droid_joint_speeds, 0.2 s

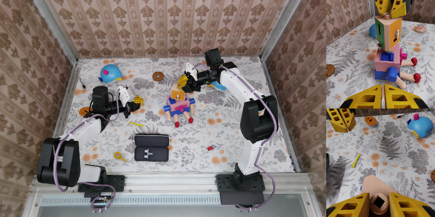R joints 15 109 92 -42 -56 -53, 390 -51 208, 4 87 -49, 100 -6 -3, 20. L joints -8 78 36 16 53 23, 323 125 186, 42 -87 -27, -90 -43 -1, 0. Camera -154 6 958, 49 2 -87, 0 -100 -3

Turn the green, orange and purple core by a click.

[0.02, 0.02, 0.07, -0.14, -0.04, -0.02, 1.00, -0.26, 0.51, 0.00, 0.40, -0.12, 0.04, 1.00]
